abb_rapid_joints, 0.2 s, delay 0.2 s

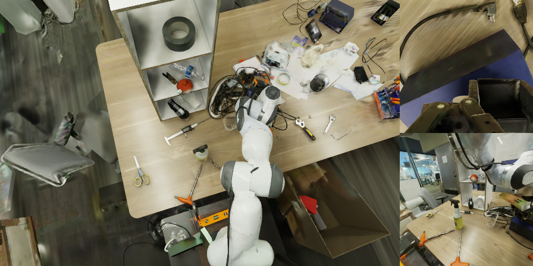R joints -14 43 -17 -91 17 141 7, 640 -357 134, 10 -10 -99, 71 71 0, 36. Camera 239 118 1427, 26 -8 -96, -25 -97 2
MoveAbsJ [-14.1,43.3,-17.2,-91.5,16.8,140.9,6.9], vmax, fine, tool0;
g_MoveTo 36.3;

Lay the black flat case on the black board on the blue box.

MoveAbsJ [-18.2,50.4,-15.4,-78.7,18.0,136.2,5.1], vmax, fine, tool0;
g_MoveTo 0.0;
